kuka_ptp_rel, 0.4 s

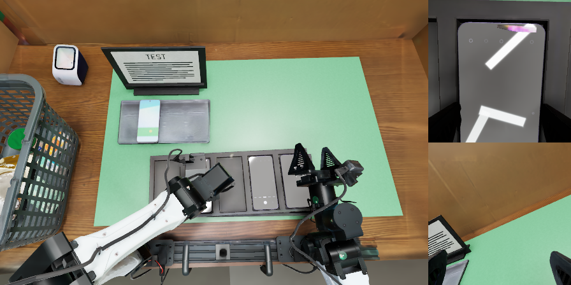R joints 10 1 0 -1 8 28, 246 -230 193, 100 4 0, 3 -88 -48, 95. L joints -52 79 41 -40 -17 -54, 190 76 57, 36 2 -93, 3 -100 -1, 75. Camera 66 32 791, 33 -1 -94, -3 -100 0

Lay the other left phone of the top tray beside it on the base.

L: PTP_REL {A1 -0.41, A2 -1.51, A3 4.24, A4 -3.49, A5 -0.23, A6 -0.37}
L: GRIP(63.7)
